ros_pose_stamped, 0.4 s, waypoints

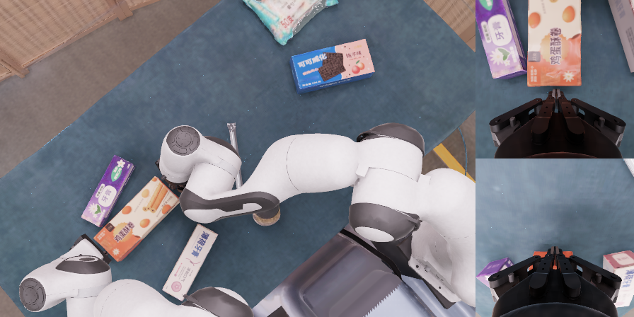R 547 213 34, -5 25 -97, -99 -16 1, 2. L 504 475 35, 4 -26 -96, -99 -16 0, 1. Camera 342 156 1482, 11 -8 -99, -60 -80 0
right_pose: {position: {x: 0.5466, y: 0.2127, z: 0.0338}, orientation: {x: -0.756, y: 0.641, z: 0.102, w: 0.080}}
right_gripper: {position: 0.0015}
left_pose: {position: {x: 0.5038, y: 0.4755, z: 0.0349}, orientation: {x: 0.754, y: -0.643, z: 0.102, w: 0.088}}
left_gripper: {position: 0.0011}

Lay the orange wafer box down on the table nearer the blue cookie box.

right_pose: {position: {x: 0.5446, y: 0.2313, z: 0.0326}, orientation: {x: -0.755, y: 0.642, z: 0.101, w: 0.081}}
right_gripper: {position: 0.0002}
left_pose: {position: {x: 0.5069, y: 0.4573, z: 0.0341}, orientation: {x: 0.755, y: -0.642, z: 0.102, w: 0.087}}
left_gripper: {position: 0.0002}
